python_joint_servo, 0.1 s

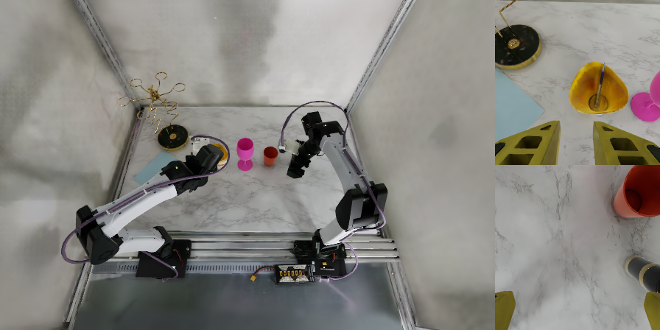R joints 12 91 84 -75 -17 -61, 295 -192 178, 9 32 -94, 96 -29 -1, 89. L joints -46 71 63 -41 -41 -35, 296 147 236, 81 8 -58, 8 -100 -2, 22. Camera -159 -6 948, 50 -1 -87, 0 -100 1
right.servo_j([0.216, 1.587, 1.471, -1.302, -0.302, -1.061])
right.gripper.move(0.089)
left.servo_j([-0.804, 1.241, 1.096, -0.721, -0.717, -0.618])
left.gripper.move(0.022)

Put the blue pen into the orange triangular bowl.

left.servo_j([-0.804, 1.241, 1.101, -0.715, -0.715, -0.618])
